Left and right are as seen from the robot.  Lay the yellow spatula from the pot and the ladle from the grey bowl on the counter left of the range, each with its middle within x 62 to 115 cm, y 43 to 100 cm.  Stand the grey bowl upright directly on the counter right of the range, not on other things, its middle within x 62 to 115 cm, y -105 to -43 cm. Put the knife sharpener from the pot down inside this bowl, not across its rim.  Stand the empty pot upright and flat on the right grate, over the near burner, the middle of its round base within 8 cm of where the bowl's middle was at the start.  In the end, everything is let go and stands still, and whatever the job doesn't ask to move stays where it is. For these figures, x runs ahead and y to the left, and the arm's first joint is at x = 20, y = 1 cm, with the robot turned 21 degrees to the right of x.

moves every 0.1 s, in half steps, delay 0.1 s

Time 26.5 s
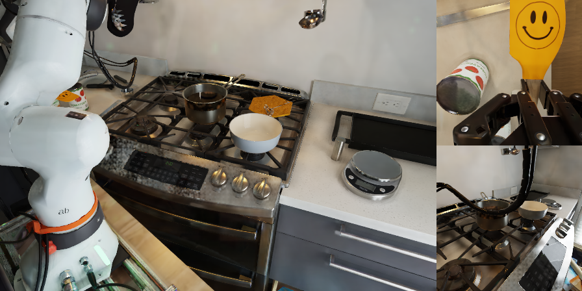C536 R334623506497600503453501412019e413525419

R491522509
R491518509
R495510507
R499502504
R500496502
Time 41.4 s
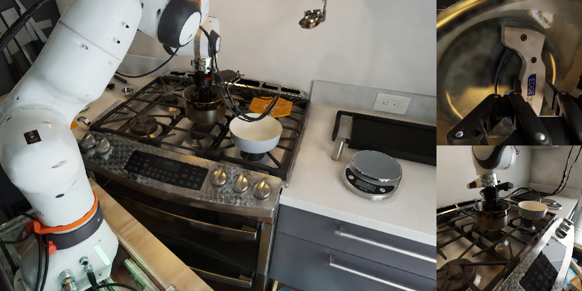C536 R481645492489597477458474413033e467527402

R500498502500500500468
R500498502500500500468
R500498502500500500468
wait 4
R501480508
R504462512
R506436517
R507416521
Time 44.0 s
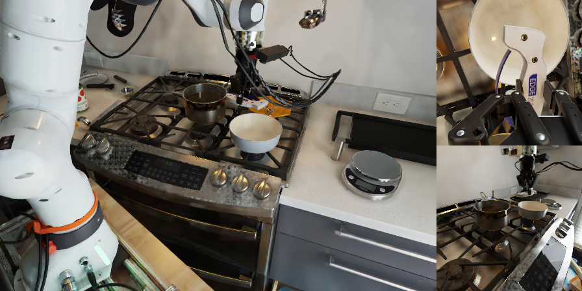C536 R519614463493599488442486420031e461505378

R541532442510500499490
R519516473508498499490
R505504493506496499490
R499496506506496499490
R495494511506494499490
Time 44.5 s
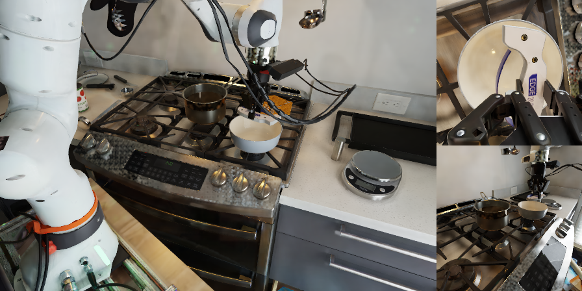C536 R528621450494599491438489422031e461504373

R497494510506494499490
R497496510504494501490
R497498508
R499500506
R499500504
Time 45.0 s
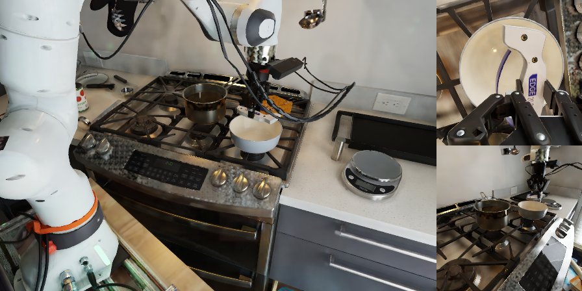C536 R528620451495600492440490421031e461503373

hold
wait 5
R498520502
R497540504
R495570505
R497594506
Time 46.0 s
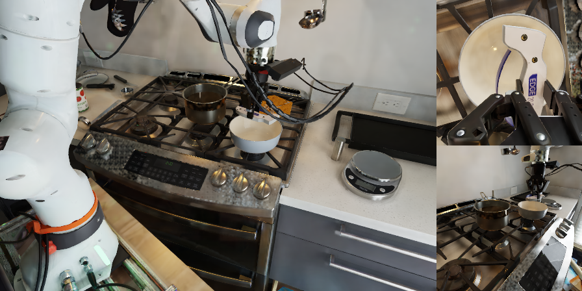C536 R527622452494600493441491420031e461504373

R503606504
R506608503
R508590503
R509574505497504496490
R511558505497504494490
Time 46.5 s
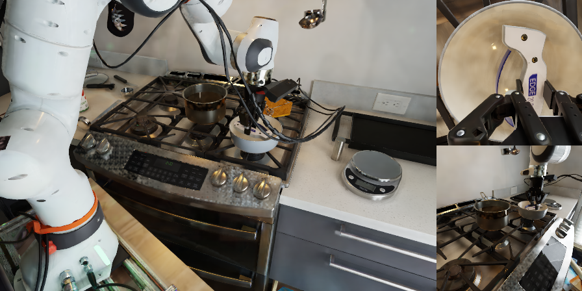C536 R525638452492600494442491419031e468509375

R511550505497504494490
R508538503495504495490
R508528503495504495490
R508518503495502495490
R510514503495502495490
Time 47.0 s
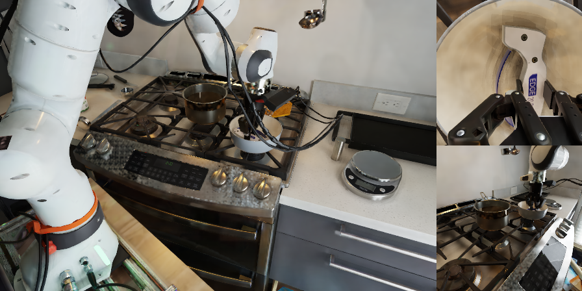C536 R525643452492600495441491420031e471511376

R510514503495502495490
R510512501495502495490
R508512503
R507508505
R507506505
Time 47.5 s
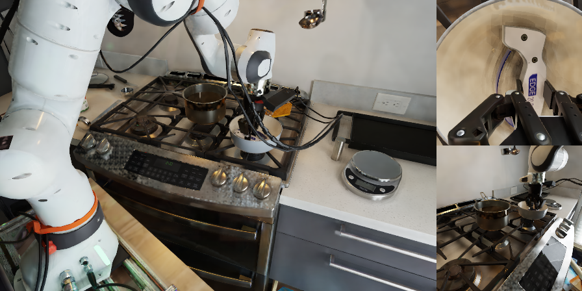C536 R526645452495600493441491420031e471512377

R506502503
R504500501
hold
hold
hold
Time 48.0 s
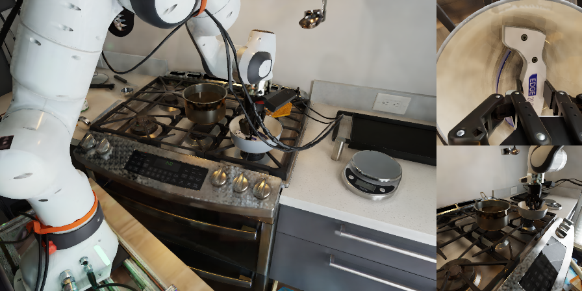C536 R527645452495600493440491420031e471513378

hold
R498498498500500502514
R498498498500500502512
R498498498500500502512
R498498498500500502505
hold
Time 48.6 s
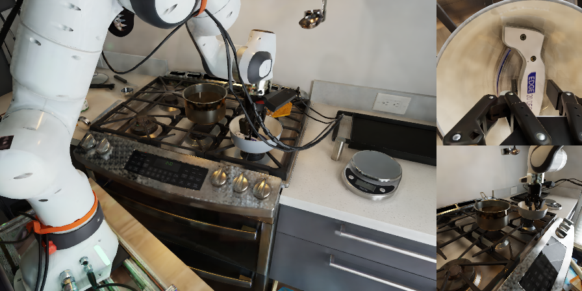C536 R527645452495600493440491420043e471513377

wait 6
R496478499502500500500
R494456499506500497500
R493418491511500492500
R489388481513502488500
R474390453514502484500
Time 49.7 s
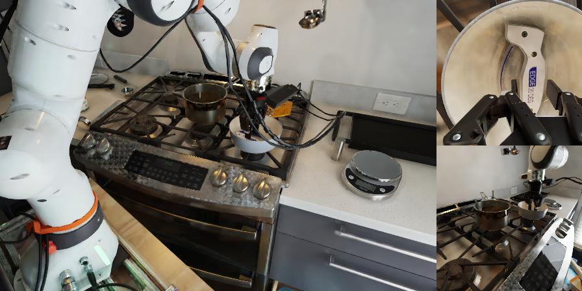C536 R527640454495600497439494421043e469510376

R457404431515502480500
R442442409515502478500
R435472392513502478500
R444508400508502481500
R460532414506502483500
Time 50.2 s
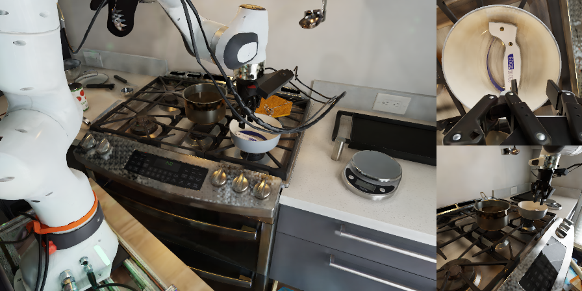C536 R521626447500600507437506422043e453498369

R479548444502500486500
R492558469503500490500
R502560486503498492500
R509564495503500492500
R508550501503502494500
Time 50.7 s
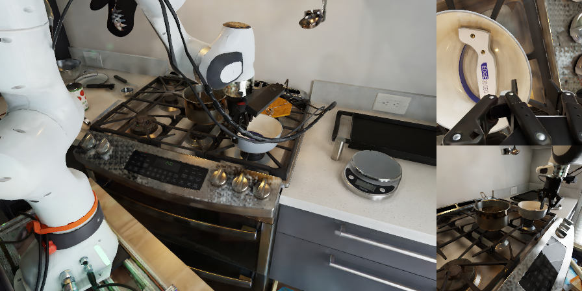C536 R516634438505600508438509422043e447496368

R505534505503502496500
R503516508503502496500
R505504507501502494500
R507500507501502492500
R507500507501502492500
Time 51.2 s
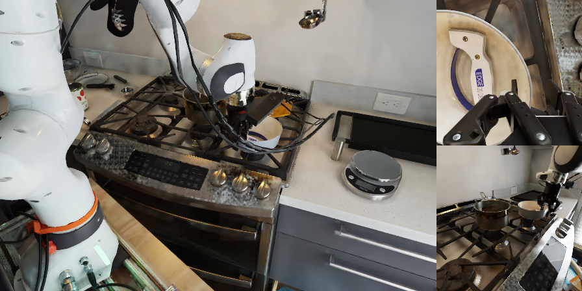C536 R516640437505600509438510422043e453498368

R504500503501502494500
hold
hold
R497502496
R497502496
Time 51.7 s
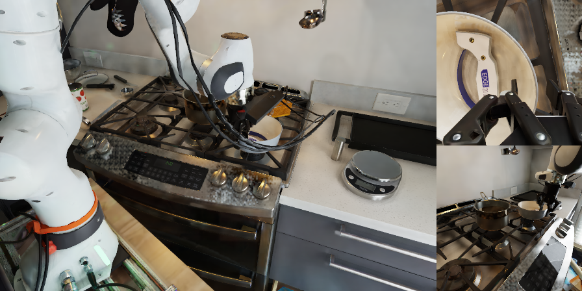C536 R517640438508599509438512423043e453498369

R497502496
hold
hold
hold
hold
R500498500500500500460
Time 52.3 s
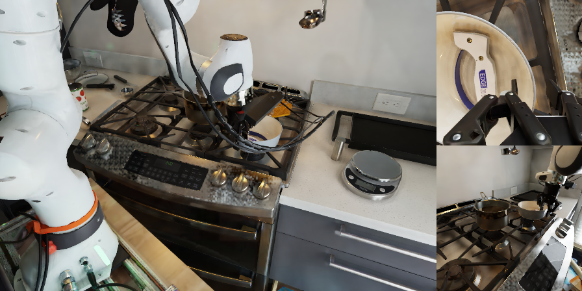C536 R517640438508599509437512423043e453498369

R500498500500500500460
R500498500500500500460
R500498500500500500471
R500498500500500500481
R500498500500500500492
